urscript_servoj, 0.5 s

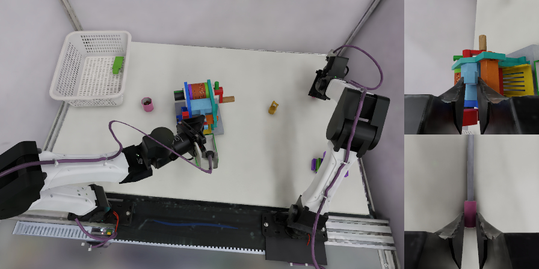R joints -13 127 87 -8 4 4, 528 -441 19, 64 -23 -73, -33 -94 1, 15. L joints -59 74 29 33 -10 71, 255 3 188, 65 -74 -18, -34 -7 -94, 14. Camera -122 -14 829, 46 2 -89, 7 -100 1
servoj([-0.2281, 2.2102, 1.5217, -0.1411, 0.0783, 0.0658]) # right
rq_move(210) # right
servoj([-1.0295, 1.2964, 0.5032, 0.5824, -0.1792, 1.2371]) # left
rq_move(213) # left

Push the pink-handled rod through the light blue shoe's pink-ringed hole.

servoj([-0.2247, 2.1511, 1.5844, -0.2628, 0.0802, 0.0680]) # right
rq_move(255) # right
rq_move(255) # left
